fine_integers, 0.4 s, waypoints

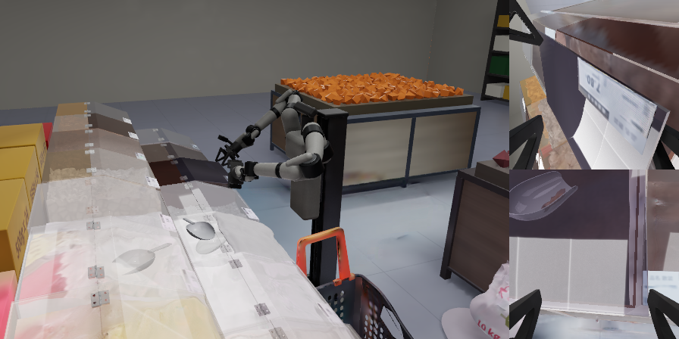R 366 -327 7, 80 10 -59, 8 -99 -6, 90. L 393 -69 20, 15 -86 -50, 18 52 -84, 87. Base. Camera 961 1831 778, -32 -88 -34, -94 34 0
36562,-32706,701,-27210,-663,-13735,9000,39329,-6930,1950,1198,25451,-14412,8667,0,0,0

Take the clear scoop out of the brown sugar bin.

31859,-32579,803,-27147,-1414,-13281,8476,39287,-7082,2013,1178,25498,-14473,8818,0,0,21
